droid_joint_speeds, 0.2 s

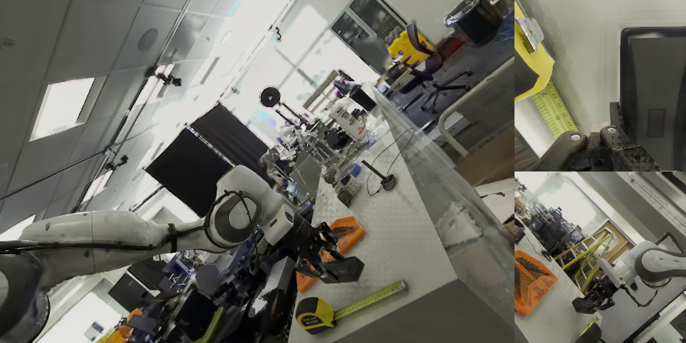R joints 37 15 -31 -120 11 132 90, 570 74 63, 0 1 -100, 100 -1 0, 48. Camera 236 -531 408, 54 84 -7, 52 -40 -75

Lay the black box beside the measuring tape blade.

[-0.19, 0.00, 0.04, -0.05, 0.01, 0.07, -0.85, 0.91]
